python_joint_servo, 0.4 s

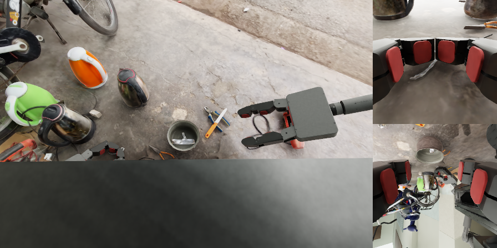R joints 150 -26 -13 72 -20 62 55, 424 -244 252, 1 85 -53, -100 1 1, 106. L joints -71 -77 71 -48 -111 67 140, 412 335 17, 66 -63 -41, -70 -71 -5, 1. Torso joints 10. Base. Camera 139 1 927, 41 -1 -91, -1 -100 0
right.servo_j([2.610, -0.456, -0.231, 1.253, -0.342, 1.077, 0.960])
right.gripper.move(0.106)
left.servo_j([-1.232, -1.346, 1.235, -0.835, -1.933, 1.172, 2.439])
left.gripper.move(0.001)
torso.move(0.010)
base.move(0.000, 0.000, 0.000)

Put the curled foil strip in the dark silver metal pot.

left.servo_j([-1.234, -1.353, 1.240, -0.848, -1.928, 1.159, 2.431])
left.gripper.move(0.000)
